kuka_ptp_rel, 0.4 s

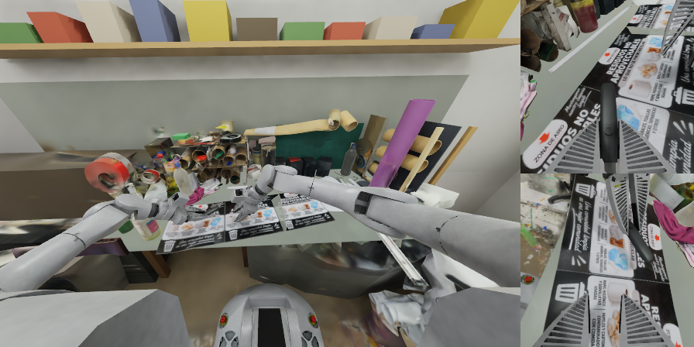R joints -15 -21 -72 -90 -2 -37 51, 403 158 90, 19 53 -83, 92 21 34, 44. L joints 71 60 6 -89 -20 15 -48, 433 338 72, 55 -48 -68, -77 -61 -20, 25. Base. Camera -122 25 651, 86 1 -51, 0 -100 -2

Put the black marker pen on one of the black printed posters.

R: PTP_REL {A1 1.72, A2 0.00, A3 -1.44, A4 -0.58, A5 0.00, A6 -3.61, A7 3.23}
L: PTP_REL {A1 0.94, A2 -0.03, A3 -2.26, A4 -2.64, A5 -3.23, A6 9.76, A7 2.67}
L: GRIP(0.0)
